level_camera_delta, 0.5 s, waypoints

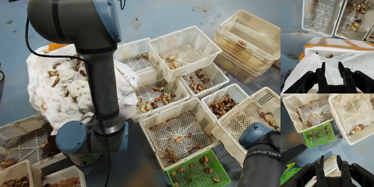R 466 679 80, 0 100 0, 100 0 8, 40. L -220 601 842, -21 97 -15, 61 1 -79, 40. Camera 1250, 0 85 52, 100 0 0

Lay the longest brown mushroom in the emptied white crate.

R500500500500500500501 L421504436504498500500
